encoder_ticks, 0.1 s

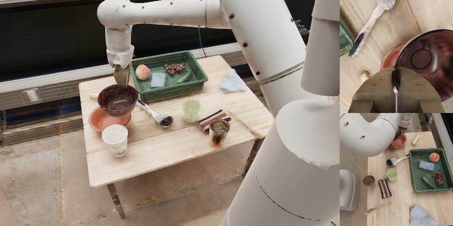R joints 19 48 51 60 -26 84 1, 592 205 188, -13 7 -99, -87 47 15, 8. Camera -108 255 754, 65 -22 -72, -31 -95 0
2260,2597,2625,2730,1751,3008,2054,8

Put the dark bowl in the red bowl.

2321,2647,2588,2640,1746,3029,2039,0
